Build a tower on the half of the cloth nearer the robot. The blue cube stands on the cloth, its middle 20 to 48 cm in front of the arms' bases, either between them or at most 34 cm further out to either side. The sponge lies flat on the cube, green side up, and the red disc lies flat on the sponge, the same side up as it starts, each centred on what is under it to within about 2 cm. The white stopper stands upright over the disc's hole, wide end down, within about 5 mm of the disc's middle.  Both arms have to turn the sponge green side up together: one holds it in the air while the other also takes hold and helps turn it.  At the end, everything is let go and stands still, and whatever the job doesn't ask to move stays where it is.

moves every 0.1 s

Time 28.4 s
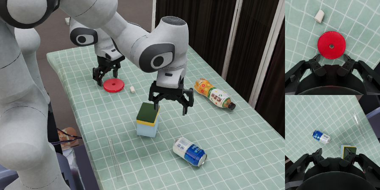C540 R525687443503600498403503524084e437561395 L459728543501600501432501427085e411568524

R517481458502501503500 L507507495
R512483470503501503500 L507507495
R505488486503501503500 L506507496
R500492496503500503500 L504507497
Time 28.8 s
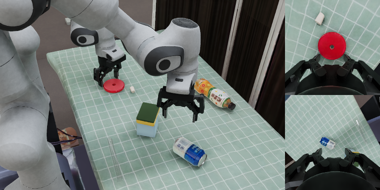C540 R530683433503600497403503524084e435561393 L460728542501600501431501427085e411568524

R497495502503500503500 L503507498
R495497503503500504500 L503507499
R495497503503501504500 L503507499
R495497503503501503500 L501506500
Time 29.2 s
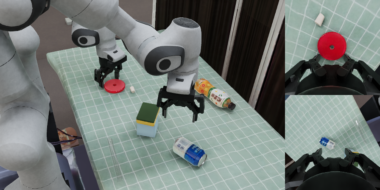C540 R530683433502600498403502524084e435561393 L461729541501600500432501427085e412569525

R497497503503501502500 L500504501
R499497501
R499498500 L499499501
L499498501
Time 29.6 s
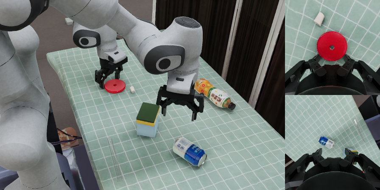C540 R529682434500600500403500525084e435561393 L461730541500600500432500427085e414570526

L499498501
L499498501
L499498501
L499498501
L499498501
L499498501
L499498501
L500498500
L500497500500500500481
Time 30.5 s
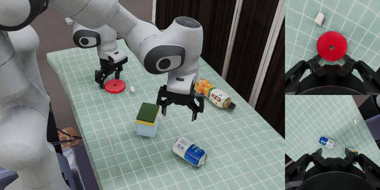C540 R529682433500600500403500525084e434561392 L461730541500600500432500427084e414570526

L500497500500500500481
L500498500500500500482
L499500498500500500485
L500500498500500500485
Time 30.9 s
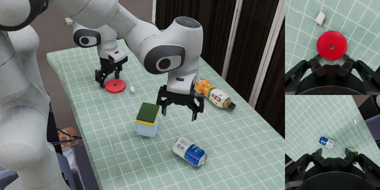C540 R529682433500600500403500525084e434561392 L461730542499600500432500427081e413569525

L500500498500500499485
L500497498
L500493498
L500490498
L499486498
L497487501
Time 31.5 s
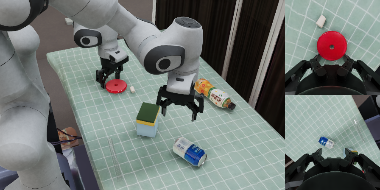C540 R529682433500600500403500525084e434561392 L462729540500600499434499425081e413569525

L496488503
L494490504
L493492503
L493493502
